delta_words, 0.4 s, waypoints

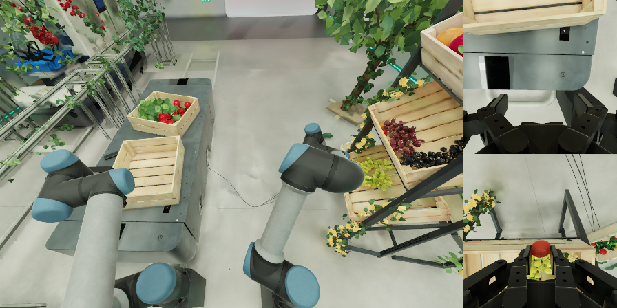R 560 893 685, 52 85 -12, 22 0 98, 23. L -497 668 307, 2 100 -2, 100 -2 0, 85. Camera 978, -2 76 65, 100 3 0

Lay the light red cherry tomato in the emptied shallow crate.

R left 189 up 12 away 109 tipaway 6 ccw 5 tipleft 6 close 23 L right 0 tipaway 0 open 1
